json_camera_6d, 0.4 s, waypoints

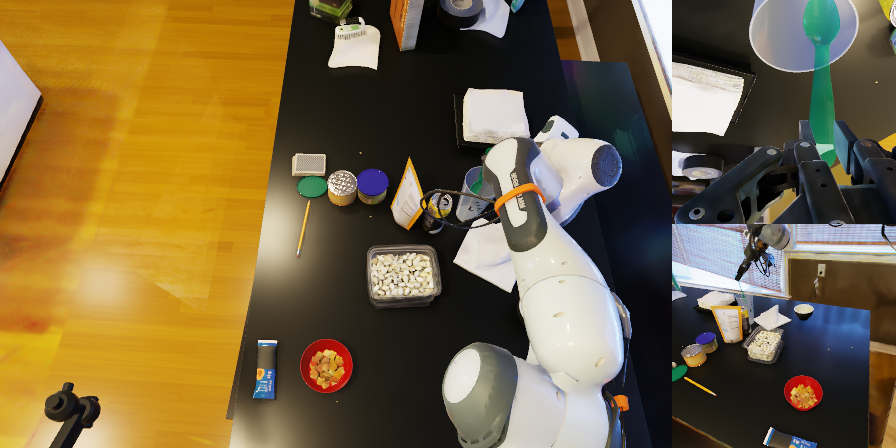R 365 -155 1059, -22 -18 96, -95 25 -17, 20. Camera 1138, 0 -46 -89
{"arm": {"position": [0.365, -0.155, 1.059], "rotation": [0.214, 0.951, 0.224, -0.952, 0.254, -0.172], "gripper": 0.020}}

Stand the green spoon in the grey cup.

{"arm": {"position": [0.368, -0.130, 1.121], "rotation": [0.236, 0.942, 0.240, -0.950, 0.275, -0.146], "gripper": 0.000}}
